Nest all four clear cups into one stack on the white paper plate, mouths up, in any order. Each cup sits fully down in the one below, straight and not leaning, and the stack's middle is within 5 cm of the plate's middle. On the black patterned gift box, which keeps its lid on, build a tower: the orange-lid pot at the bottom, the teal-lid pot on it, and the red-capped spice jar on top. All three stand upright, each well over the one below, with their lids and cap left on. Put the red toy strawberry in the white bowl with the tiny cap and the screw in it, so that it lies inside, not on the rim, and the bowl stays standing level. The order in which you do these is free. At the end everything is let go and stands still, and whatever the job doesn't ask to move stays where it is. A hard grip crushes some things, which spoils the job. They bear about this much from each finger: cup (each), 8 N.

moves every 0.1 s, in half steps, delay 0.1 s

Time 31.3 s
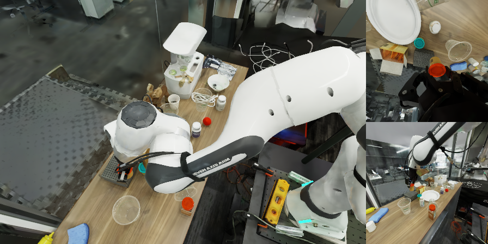C555 R448663309468595503491500400051e580562300

R429498569497518495490
R436518561497516495490
R443536553497512495490
R460534533497508495490
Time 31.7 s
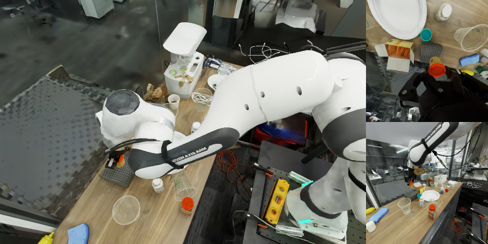C555 R439664320469595506482500402051e573568303

R474542517499504496490
R486540504
R494538498
R495532496
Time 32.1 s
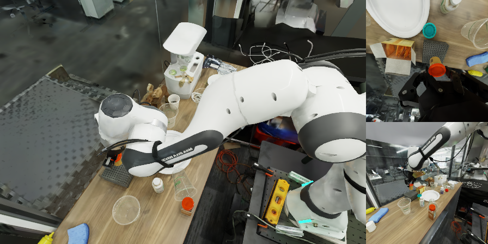C555 R436672323471595507480500402051e567574304

R492518498
R492514498
R492510498
R492510498
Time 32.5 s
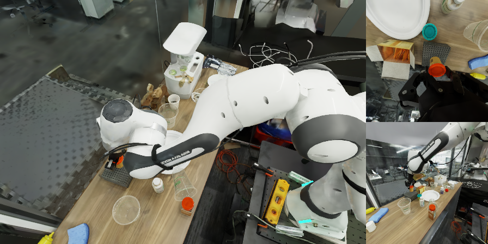C555 R436676323472596506479500402051e565576305

R495510496
R495512496
R495512496
R495506496
